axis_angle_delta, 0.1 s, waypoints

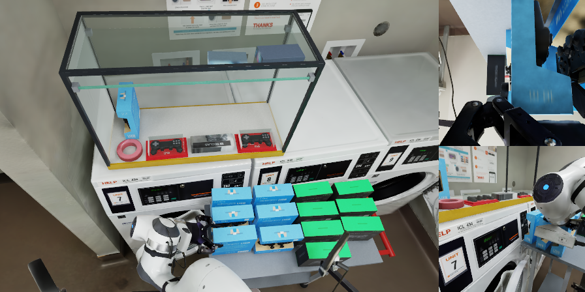R 332 -102 -37, 5 -85 -52, 100 6 0, 71. Camera 4 -12 1028, 58 -8 -81, -5 -100 7

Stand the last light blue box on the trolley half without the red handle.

position: -0.1 0.1 0.0; rotation: 0.67 0.34 0.66 0.5; gripper: 7.1
